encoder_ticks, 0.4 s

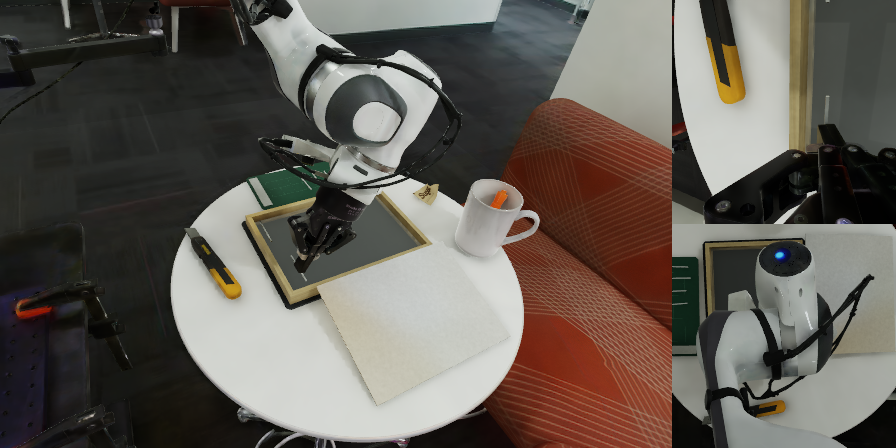R joints -2 40 6 -103 -5 117 92, 514 31 41, -46 -2 -89, 88 5 -46, 1. Camera 326 -390 551, 37 64 -67, 90 -43 9
2026,2507,2114,871,1996,3377,3090,1

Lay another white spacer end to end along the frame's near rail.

2025,2505,2115,866,1995,3375,3092,0
